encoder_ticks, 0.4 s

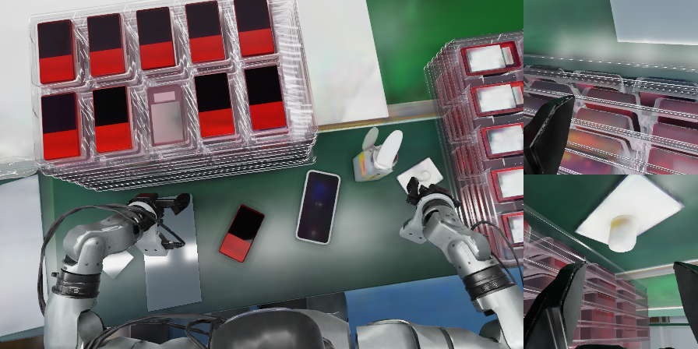R joints 17 -77 -7 -17 -67 -24 44, 229 -349 67, 49 -29 -82, 52 85 1, 55. L joints -41 74 -23 -4 67 -68 -25, 286 180 78, 39 -33 -86, 16 94 -29, 80. Camera 168 6 864, 17 -3 -99, -15 -99 0
2242,1171,1972,1851,1282,1779,2550,55,1585,2893,1788,1998,2808,1274,1763,80

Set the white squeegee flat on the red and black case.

2239,1166,1971,1850,1278,1779,2550,55,1584,2894,1788,1999,2808,1274,1763,80
